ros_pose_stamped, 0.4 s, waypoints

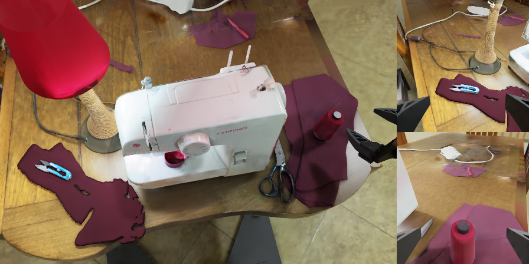R 346 -427 174, 83 35 -43, 39 -92 0, 89. L 259 412 274, 75 -33 -57, -39 -92 1, 90. Camera 106 3 796, 42 -8 -91, -18 -98 0
right_pose: {position: {x: 0.3461, y: -0.4270, z: 0.1742}, orientation: {x: -0.829, y: -0.167, z: -0.523, w: 0.106}}
right_gripper: {position: 0.0890}
left_pose: {position: {x: 0.2589, y: 0.4123, z: 0.2735}, orientation: {x: 0.868, y: -0.175, z: 0.454, w: 0.097}}
left_gripper: {position: 0.0898}

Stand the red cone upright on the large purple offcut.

right_pose: {position: {x: 0.3446, y: -0.4293, z: 0.1846}, orientation: {x: -0.827, y: -0.166, z: -0.527, w: 0.106}}
right_gripper: {position: 0.0894}
